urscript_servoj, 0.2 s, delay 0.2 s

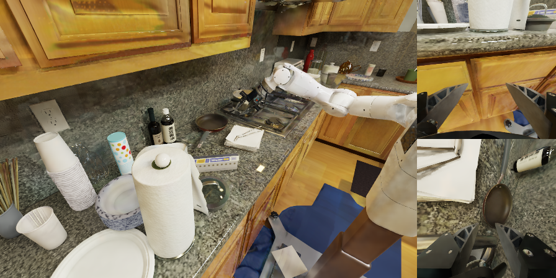R joints -21 -59 49 -64 -34 -4 72, 701 -195 124, 60 23 -76, 71 28 64, 32. L joints 107 -52 -144 -61 -11 1 -73, 349 579 -69, 86 -25 -44, -29 -96 -1, 78. Camera 290 682 580, 48 -67 -57, -81 -58 0
servoj([-0.3711, -1.0350, 0.8473, -1.1107, -0.5878, -0.0635, 1.2553]) # right
rq_move(149) # right
servoj([1.8728, -0.9111, -2.5046, -1.0707, -0.1930, 0.0243, -1.2775]) # left
rq_move(0) # left

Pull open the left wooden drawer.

servoj([-0.3702, -1.0350, 0.8444, -1.1105, -0.5874, -0.0622, 1.2538]) # right
rq_move(153) # right
servoj([1.8626, -0.8635, -2.4483, -0.9901, -0.2401, -0.0192, -1.2575]) # left
